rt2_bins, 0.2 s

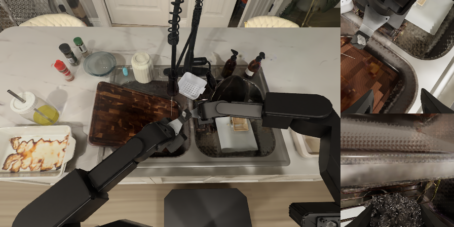R 501 111 181, 39 -1 -92, 91 14 38, 46. L 346 232 337, 35 -45 -82, -79 -62 0, 50. Camera 132 270 950, 43 -1 -90, -1 -100 1

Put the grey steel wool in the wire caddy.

0 128 128 120 127 129 129 148 128 128 128 128 128 128 128
